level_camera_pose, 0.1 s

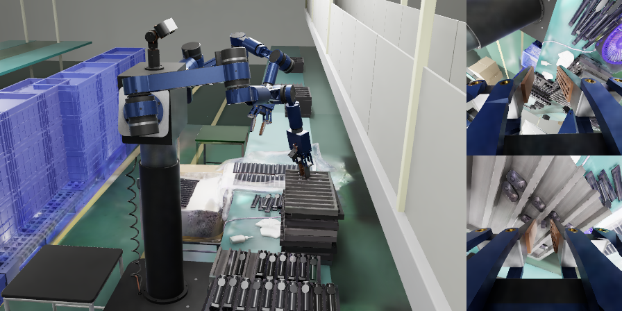R 271 711 1755, 22 97 14, -54 0 84, 21. L 94 592 1916, -25 81 -52, 89 41 21, 34. Camera 928, 0 34 94, 100 0 0
R568678689522597514446500584021 L524648729475581448589541521034

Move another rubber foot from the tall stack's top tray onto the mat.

R568677689522597514446500584016 L524648729475581448589541521036
